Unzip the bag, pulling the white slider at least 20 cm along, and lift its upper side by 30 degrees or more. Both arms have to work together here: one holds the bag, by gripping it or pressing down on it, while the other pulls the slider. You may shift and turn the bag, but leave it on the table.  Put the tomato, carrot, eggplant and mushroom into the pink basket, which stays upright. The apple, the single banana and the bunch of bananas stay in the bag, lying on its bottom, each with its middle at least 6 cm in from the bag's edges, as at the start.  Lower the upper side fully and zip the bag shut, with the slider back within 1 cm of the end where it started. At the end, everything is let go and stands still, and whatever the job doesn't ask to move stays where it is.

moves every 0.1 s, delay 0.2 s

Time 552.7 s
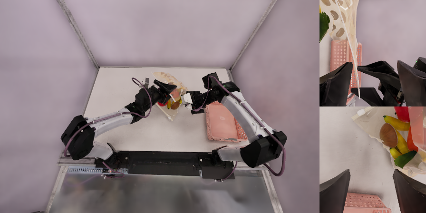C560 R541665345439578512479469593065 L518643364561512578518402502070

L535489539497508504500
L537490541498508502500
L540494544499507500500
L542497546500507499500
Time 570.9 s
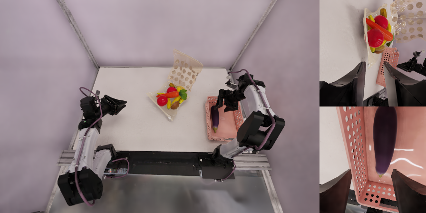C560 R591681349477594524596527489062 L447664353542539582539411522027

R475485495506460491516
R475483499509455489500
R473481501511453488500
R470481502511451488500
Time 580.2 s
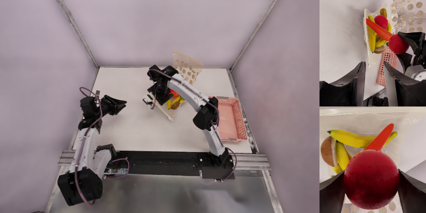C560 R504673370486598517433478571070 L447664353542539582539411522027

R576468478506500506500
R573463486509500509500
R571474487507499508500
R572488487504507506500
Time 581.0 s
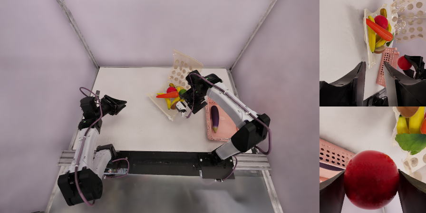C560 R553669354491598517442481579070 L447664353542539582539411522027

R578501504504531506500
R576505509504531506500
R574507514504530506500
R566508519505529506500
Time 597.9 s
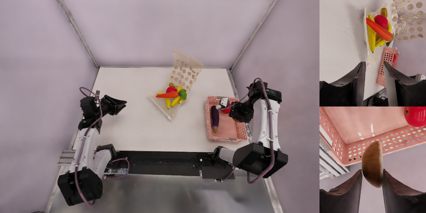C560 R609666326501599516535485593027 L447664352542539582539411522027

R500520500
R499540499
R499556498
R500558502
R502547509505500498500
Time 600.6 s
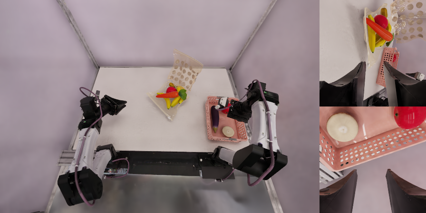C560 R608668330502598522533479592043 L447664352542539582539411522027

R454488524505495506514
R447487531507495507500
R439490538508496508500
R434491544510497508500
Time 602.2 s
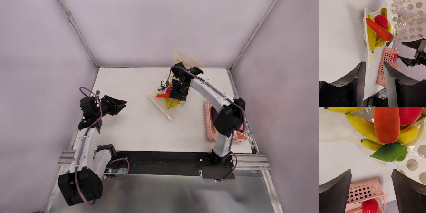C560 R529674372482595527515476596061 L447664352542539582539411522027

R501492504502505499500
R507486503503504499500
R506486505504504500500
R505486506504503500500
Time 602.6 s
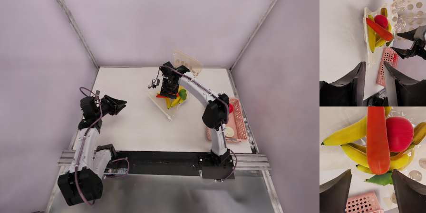C560 R519678376483595527516476596061 L447664352542539582539411522027

R504487506504502500500
R504490504503502500500
R504494502
R503497500
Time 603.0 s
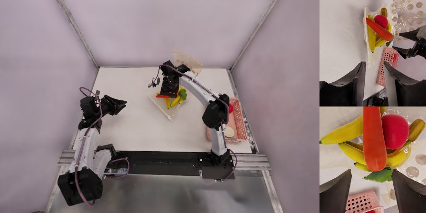C560 R520676378484594530518473595061 L447664352542539582539411522027

R501497500
R500497499
R500497499
R499497499
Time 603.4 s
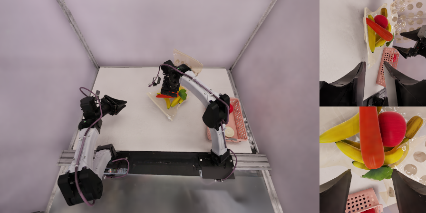C560 R521675378485594531519472594061 L447664352542539582539411522027

R500497499
R499497499
R500498499
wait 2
R499502500
R499503500
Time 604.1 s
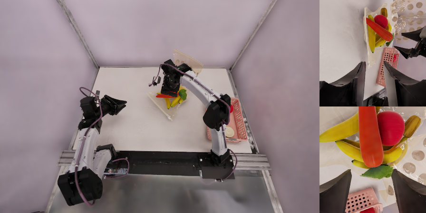C560 R521674378484594531519472594061 L447664352542539582539411522027

R499503500
R500503500
R500503500
R500503500
R498516503
R497528507499502500500
R495538510
R493540514501503501500
R491539518
R491542519
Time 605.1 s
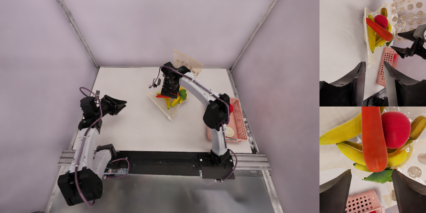C560 R521679378485594530520473594061 L447664352542539582539411522027

R492538517
R494535514
R496527510
R497521508
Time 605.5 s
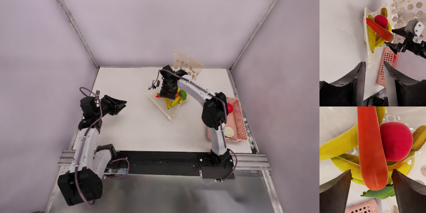C560 R519686381484593532521472594061 L447664352542539582539411522027

R498518506
R499518504
R500518503498501498494
R500518503497501498494
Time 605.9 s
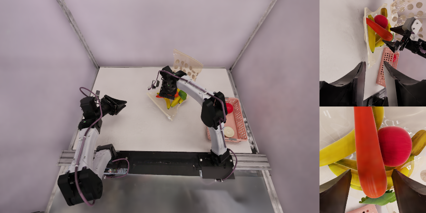C560 R518688383483593533521471593061 L447664352542539582539411522027

R500517502497501498488
R501511502499501499488
R500501502501500500488
R499496502501500501488
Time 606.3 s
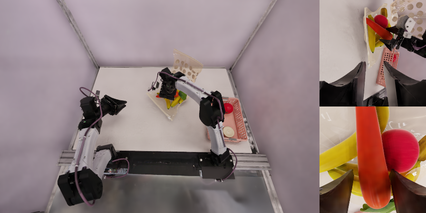C560 R518693383485594531521473594051 L447664352542539582539411522027

R499496500501500501488
R499496500500500501488
R500496500500500501488
R500496500500500501488
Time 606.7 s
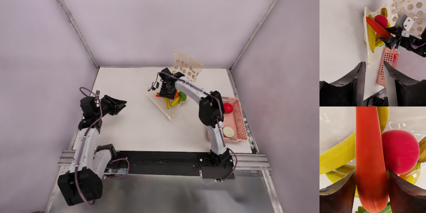C560 R518693383485594531522472594043 L447664352542539582539411522027

R500496500501500500494
R500496500501500500494
R500488500501500500494
R500481499500500500504
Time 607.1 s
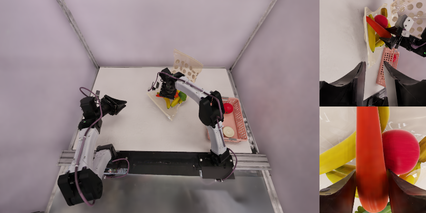C560 R518693383485594531522472594042 L447664352542539582539411522027

R501461497
R503444494
R505435491
R509436485
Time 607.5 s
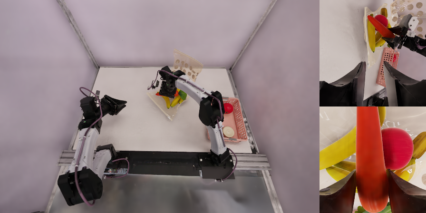C560 R518687384484593532522471593042 L447664352542539582539411522027

R511459484496500497500
R511487484494500495500
R510513485491500493500
R508517488492500494500
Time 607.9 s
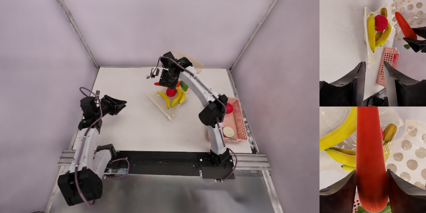C560 R517665385480590539523466591042 L447664352542539582539411522027

R505515493494500496500
R503514495495500497500
R502512497496500497500
R501509498497500498500
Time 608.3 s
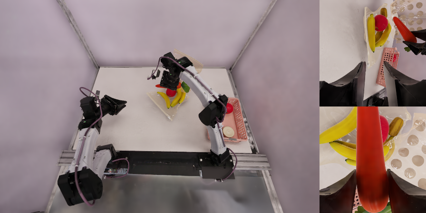C560 R519666382483592535523469593042 L447664352542539582539411522027

R501505499
hold
R500497500
R499496500
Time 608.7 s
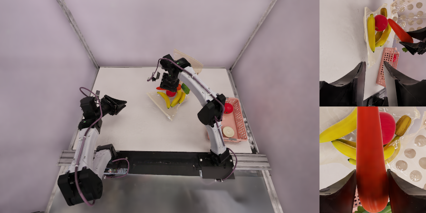C560 R519670381485594531522473594042 L447664352542539582539411522027

R499496501
R500496501
R500496501
R499496500
R500496501
R500496501
R500496501
R500496500
R500496501
R499496500
R499496500
R499496500
R499496500
R518490483
R537484465
R557482451501509503500
R565476452505519508500
R565483461507527511500
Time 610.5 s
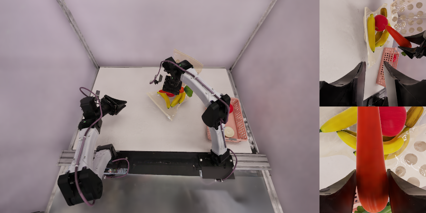C560 R527670374488595528523476594042 L447664352542539582539411522027

R565498465504532511500
R565511468501534510500
R566516468500534510500
R567518468500534510500
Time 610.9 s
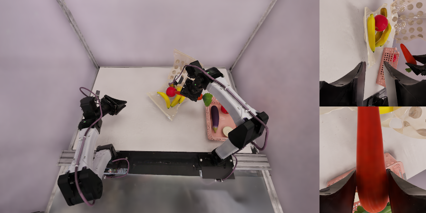C560 R550662359488592536548473584042 L447664352542539582539411522027

R567516468501533510500
R565516471501532511500
R563519473500531511500
R556520477499531511500
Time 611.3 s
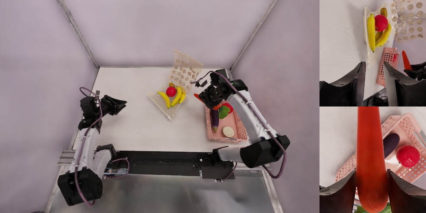C560 R574665347496591541577477559042 L447664352542539582539411522027

R550521479499530511500
R539519484500527511500
R533518487500525511500
R523515493500518509500
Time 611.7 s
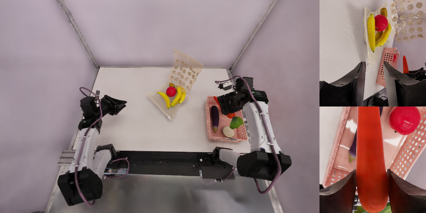C560 R595668338503591542595484527042 L447664352542539582539411522027

R516514496500513508500
R506512500500506506500
R501512502500502505500
R497511503499499504500
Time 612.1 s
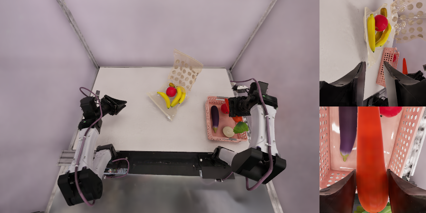C560 R604669334507591542599490505042 L447664352542539582539411522027

R496511504499499503500
R497510503499499503500
R497510503
R497509503
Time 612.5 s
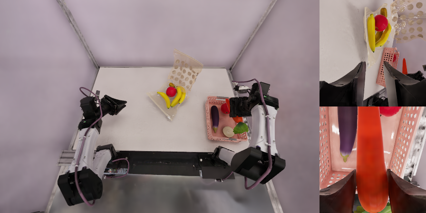C560 R605670334506590542600492503042 L447664352542539582539411522027

R499507503
R500505502
R500503501
hold
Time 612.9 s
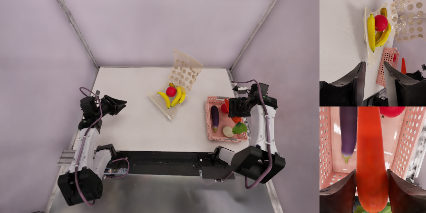C560 R604672335504591542600494504042 L447664352542539582539411522027

hold
hold
R500519500
R500538501
R500554501500502500500
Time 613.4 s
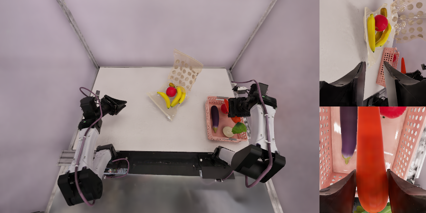C560 R604673335504591542600494504042 L447664352542539582539411522027

R501555505
R504544511505502497500
R506536515506501497500
R506524515506501496500
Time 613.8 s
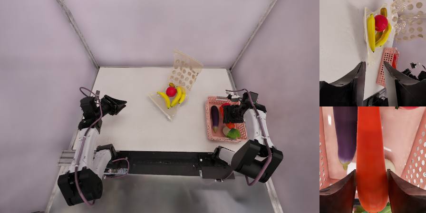C560 R602690332501593536600497503042 L447664352542539582539411522027

R506517513505501497500
R504508510505500497500
R504502508504500497500
R502499506502500498514
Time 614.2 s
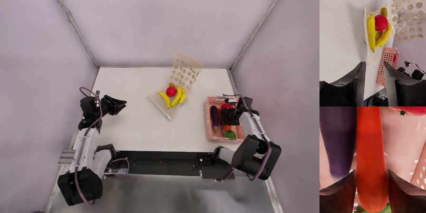C560 R603700334502592539600496502042 L447664352542539582539411522027

R501498504501500498513
R501498502500500499511
R501499501
hold
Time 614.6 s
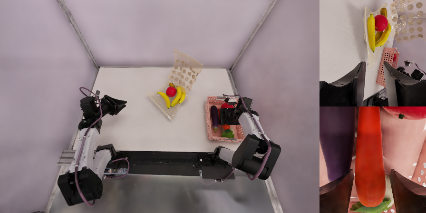C560 R604700335503591541600495502054 L447664352542539582539411522027

R501499501
R501487501
R501475501
R501451501
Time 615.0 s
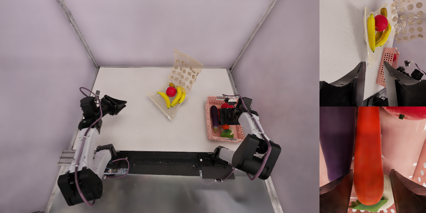C560 R604700335504591541600495502054 L447664352542539582539411522027

R501433500
R498427501501499500500
R494431501500497502500
R487454516502491506500
